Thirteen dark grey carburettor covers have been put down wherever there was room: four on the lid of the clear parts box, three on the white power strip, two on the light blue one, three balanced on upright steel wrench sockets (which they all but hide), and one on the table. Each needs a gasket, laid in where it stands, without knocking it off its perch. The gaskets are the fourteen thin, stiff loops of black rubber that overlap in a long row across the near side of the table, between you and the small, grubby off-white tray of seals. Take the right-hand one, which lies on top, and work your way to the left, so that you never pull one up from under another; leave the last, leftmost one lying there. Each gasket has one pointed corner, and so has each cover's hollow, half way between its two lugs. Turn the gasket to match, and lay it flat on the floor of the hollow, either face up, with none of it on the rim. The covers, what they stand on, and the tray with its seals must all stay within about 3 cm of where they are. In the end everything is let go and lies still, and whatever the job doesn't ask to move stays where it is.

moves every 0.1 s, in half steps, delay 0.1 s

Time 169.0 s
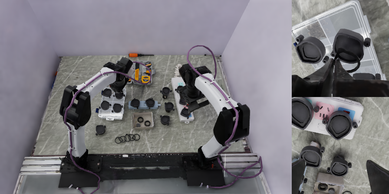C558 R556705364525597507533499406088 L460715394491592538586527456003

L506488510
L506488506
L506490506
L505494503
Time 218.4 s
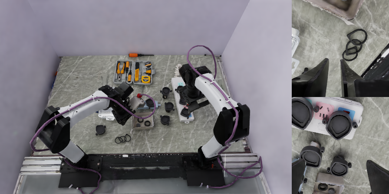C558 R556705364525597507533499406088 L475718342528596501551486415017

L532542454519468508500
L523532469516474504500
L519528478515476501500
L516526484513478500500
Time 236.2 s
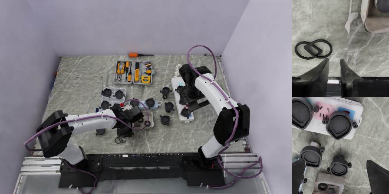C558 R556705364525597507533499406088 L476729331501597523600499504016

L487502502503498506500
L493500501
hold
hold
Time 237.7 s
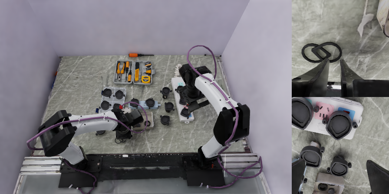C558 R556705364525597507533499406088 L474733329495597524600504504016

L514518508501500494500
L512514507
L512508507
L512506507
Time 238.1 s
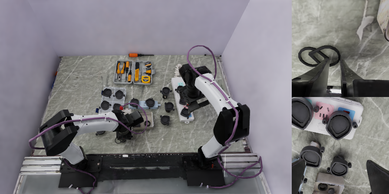C558 R556705364525597507533499406088 L474735330496597524600503504016

L512506507
L511510506
L511512504
L510512503
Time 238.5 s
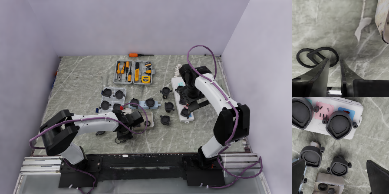C558 R556705364525597507533499406088 L474736330497597524600502504016

L508508502
L508506502
L508504502
L508504502
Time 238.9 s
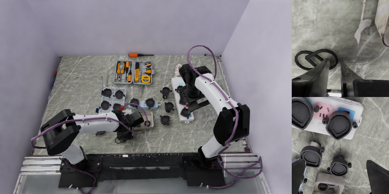C558 R556705364525597507533499406088 L474736330497597524600502504016

L505504503
L506504501499500497484
L508504502499500497484
L504502500501500498491
hold
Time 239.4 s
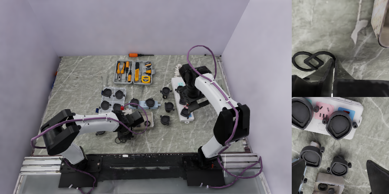C558 R556705364525597507533499406088 L475736330498597525600501504004

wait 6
L500488500
L500474500
L492454502499510497498
L483434507499520493498
L466414511500532487498
L453400520502540480498
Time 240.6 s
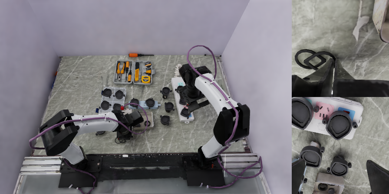C558 R556705364525597507533499406088 L474733330501597524600499498004

L434410521502546480498
L419430515499552486498
L409458508495556488498
L405476503492560489498
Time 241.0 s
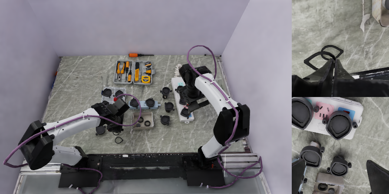C558 R556705364525597507533499406088 L464721337516596525598488483004

L432486495493550492498
L445494493494550490498
L456498492495548488498
L455500496496546486498
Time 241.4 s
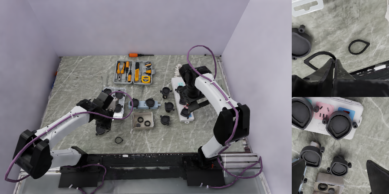C558 R556705364525597507533499406088 L453722338523596517593484466004

L465496497499534490498
L479500493499534490498
L485504490497530489498
L482510490496524491498
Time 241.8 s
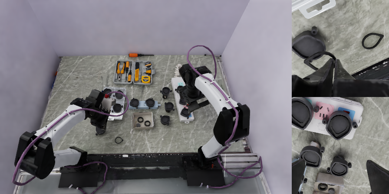C558 R556705364525597507533499406088 L448723340528595514587480455004

L486510492496520491498
L492506493499520490498
L494502499499518490498
L493502501499518490498
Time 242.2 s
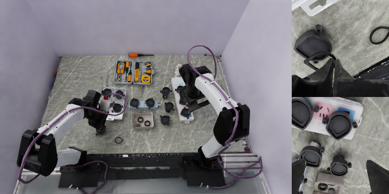C558 R556705364525597507533499406088 L445726339531595509584478450003

L492502502500516491498
L497498501500514491498
L502494501503510490498
L507492499502508492498
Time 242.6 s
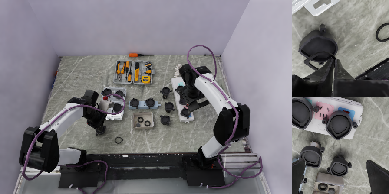C558 R556705364525597507533499406088 L443727339532595507581476446003

L507490499502504492498
L505490498502504492498
L505490498501504494498
L505490498501502494498
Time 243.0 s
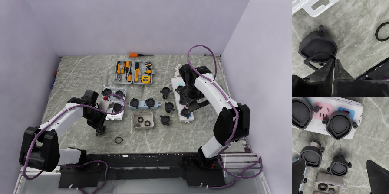C558 R556705364525597507533499406088 L443727339534594507580475445003

L504492497
L503492499
L501494498
L499494497
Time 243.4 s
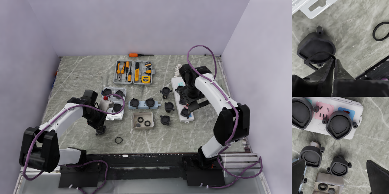C558 R556705364525597507533499406088 L444727339536593507579474444003

L498496499
hold
hold
hold
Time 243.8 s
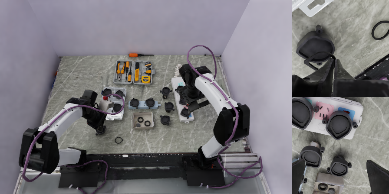C558 R556705364525597507533499406088 L444726339536593507579474445003

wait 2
L503506506502504501498
L504512509502508501498
L504514509503508499498
L504514509503506499498
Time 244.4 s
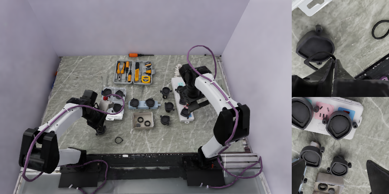C558 R556705364525597507533499406088 L444727339535593506578474444003

L506514510
L505516507
L504518505
L504522502
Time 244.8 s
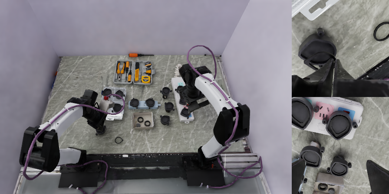C558 R556705364525597507533499406088 L444727340536593507578475442003

L503526499
L502526501
L502522501
L502518501
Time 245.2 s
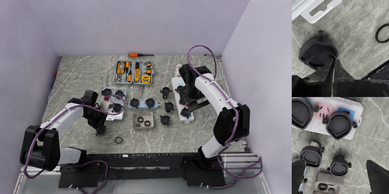C558 R556705364525597507533499406088 L444729340536593507578475442003

L500514500
L501514498
L501514498
L501514498
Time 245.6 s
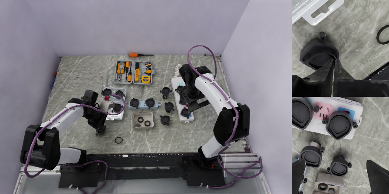C558 R556705364525597507533499406088 L444729341536593507577475442003

L500512500
L499508502
L498504504
hold
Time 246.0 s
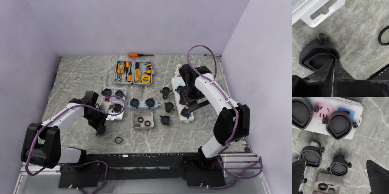C558 R556705364525597507533499406088 L444731340536593506577474442003

hold
hold
hold
L500500500499500502514
L500500500499500502510
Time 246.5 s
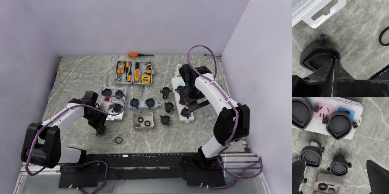C558 R556705364525597507533499406088 L444731341536593506577474442004

L500500500500500500508
hold
hold
hold
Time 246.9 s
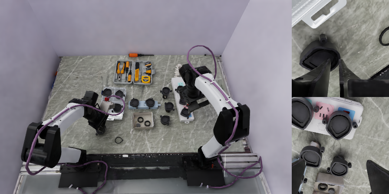C558 R556705364525597507533499406088 L444731340536593506577474442013

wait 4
L500476500
L500454500
L499420502505500507500
L500390509510500515500
L489366519515500522540
L476358519515498531540
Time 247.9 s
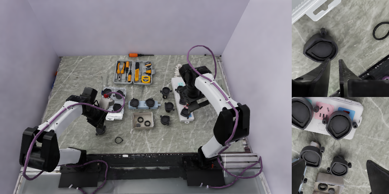C558 R556705364525597507533499406088 L445719343534593511577479439023

L460400519509496530540
L455442516504494527539
L454480509498496524534
L460490510498498520519
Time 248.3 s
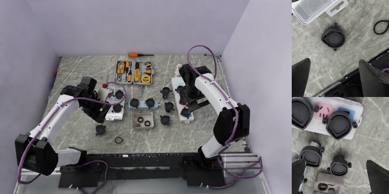C558 R556705364525597507533499406088 L441707346525596516579490439087

L466486520502498517500
L471482525507498513500
L475482525507500513500
L475484525508500511500
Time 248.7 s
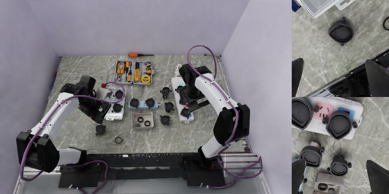C558 R556705364525597507533499406088 L438707348520597516579494439088

L477484526506500510500
L480484523506500510500
L484484521505500507500
L490486515505500507500
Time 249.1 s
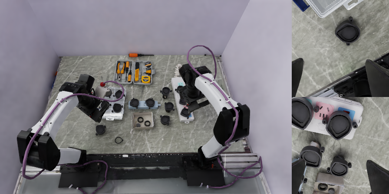C558 R556705364525597507533499406088 L436707350518597517579496439088

L491486513505498507500
L491486513505498507500
L491486513504498505500
L494486511
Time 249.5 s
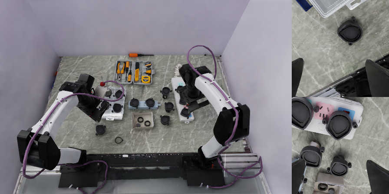C558 R556705364525597507533499406088 L435706351517597518579498439088

L495492504
L496498500
L497502496
hold
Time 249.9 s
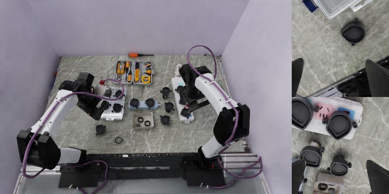C558 R556705364525597507533499406088 L435705352515597519579499439088

hold
hold
hold
hold
